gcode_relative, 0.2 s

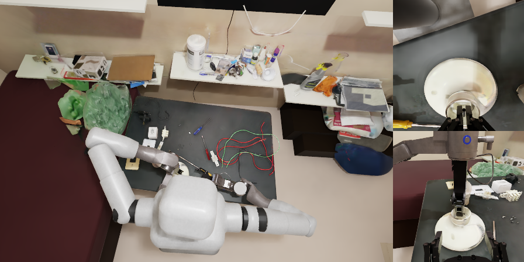R 194 -15 100, 22 95 -21, 97 -23 0, 70. L 217 97 60, 0 0 -100, 34 94 0, 5. Camera 25 -13 1238, 36 1 -93, 6 -100 2

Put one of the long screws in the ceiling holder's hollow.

T1 G91 G1 X0.0 Y0.0 Z0.0 A0.0 B0.0 C0.0 S70.2
T2 G91 G1 X0.3 Y0.5 Z-0.3 A0.0 B0.0 C0.0 S0.0
